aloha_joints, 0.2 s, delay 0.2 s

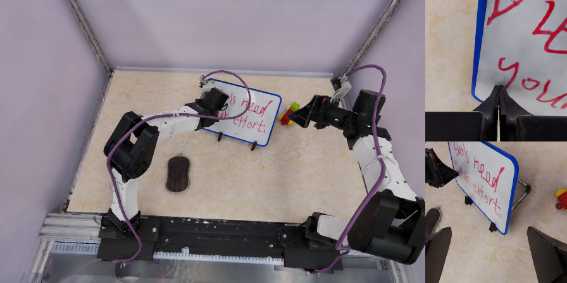R joints -13 74 55 -15 -50 3, 355 -252 229, 69 63 -36, 44 -75 -48, 88. L joints -37 116 81 -15 -31 -30, 442 66 84, 75 8 -66, 8 -100 -2, 0. Camera -113 16 861, 49 2 -87, 5 -100 0
[-0.647, 2.016, 1.422, -0.267, -0.536, -0.518, 0.00, -0.226, 1.287, 0.959, -0.255, -0.877, 0.053, 1.00]

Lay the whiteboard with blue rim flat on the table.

[-0.630, 2.059, 1.512, -0.289, -0.516, -0.485, 0.00, -0.334, 1.824, 1.450, -0.869, -1.299, -0.595, 1.00]
